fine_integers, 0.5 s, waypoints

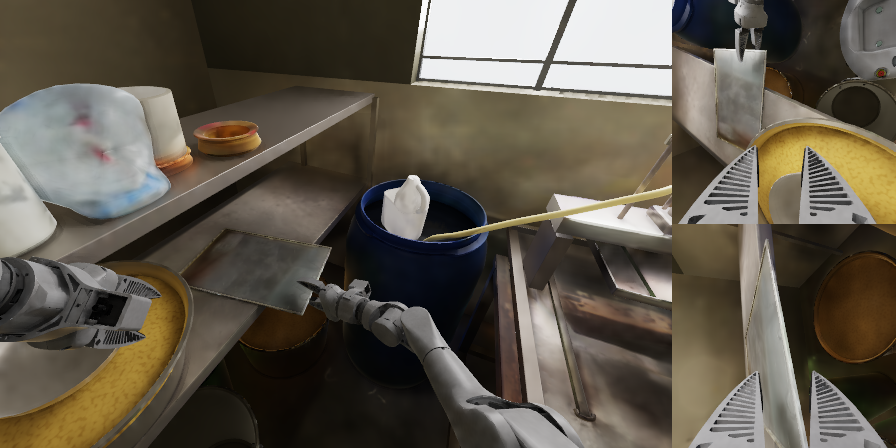R 631 122 27, 61 70 -38, -25 -28 -93, 65. L 340 357 310, 51 7 -86, -86 13 -50, 59. Base. Camera 53 25 712, 81 0 -59, 0 -100 0
63074,12224,2664,-18595,7017,-4627,6482,34008,35667,30962,-17718,19886,-4160,5894,0,0,0

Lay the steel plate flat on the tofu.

63483,12761,2796,-18604,6985,-4683,0,34012,35678,30962,-17731,19875,-4156,6002,-27,-7,-7
